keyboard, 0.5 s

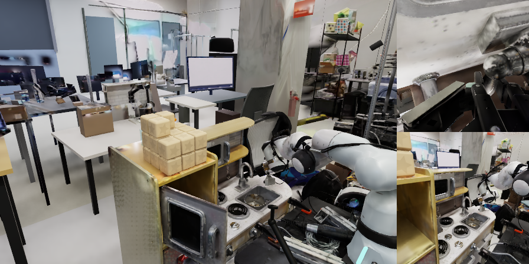R 286 812 1445, -77 55 33, -57 -35 -75, 21. Camera 863, 0 33 95, 100 0 0

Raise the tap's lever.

> d13 r14 s12 i13 q5 j3 x21
